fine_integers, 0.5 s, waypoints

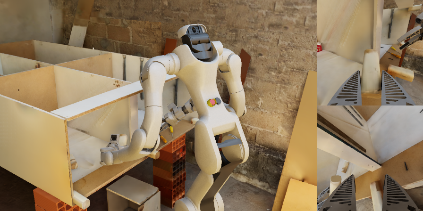R 480 -66 175, 51 62 -59, 15 -74 -65, 84. L 423 200 147, 74 -59 -33, -62 -79 0, 59. Base. Camera -1198 945 1057, 80 -50 -34, -53 -85 0
48014,-6642,17541,-23013,727,-7144,8351,42327,19965,14659,21633,-7492,15383,5915,0,0,0

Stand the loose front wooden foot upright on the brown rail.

40700,4902,20182,-19184,-1582,-4509,8483,39660,17311,16122,19815,-9043,15544,1870,-6,-11,-5
